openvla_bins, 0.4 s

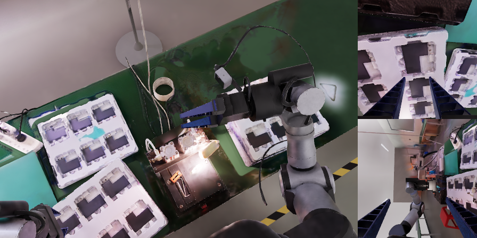R 13 4 624, -99 17 0, 4 24 97, 103. L -360 317 787, -1 30 95, -56 -79 24, 46. Camera 997, 0 -35 -94

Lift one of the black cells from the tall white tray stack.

127 130 125 108 119 119 255 126 135 128 120 125 112 113
